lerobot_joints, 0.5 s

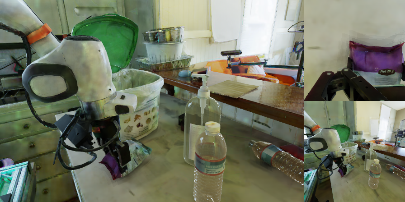R joints -10 -16 1 -167 10 158 -37, 362 -56 25, 12 4 -99, -30 95 1, 67. Camera 286 -507 368, 37 87 -34, 91 -41 -4
{"j1.pos": -10.2, "j2.pos": -16.1, "j3.pos": 1.0, "j4.pos": -167.1, "j5.pos": 10.3, "j6.pos": 157.6, "j7.pos": -36.8, "grip.pos": 76}

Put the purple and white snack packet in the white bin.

{"j1.pos": -13.3, "j2.pos": -22.5, "j3.pos": 1.2, "j4.pos": -149.8, "j5.pos": 9.9, "j6.pos": 125.3, "j7.pos": -23.3, "grip.pos": 76}
